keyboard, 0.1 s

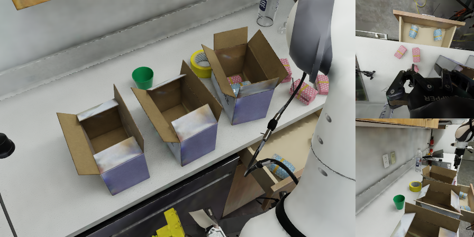R 401 681 709, -4 100 0, -81 -4 -58, 69. Camera 1060, -3 81 59, 100 4 0

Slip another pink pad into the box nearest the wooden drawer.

> f17 x1
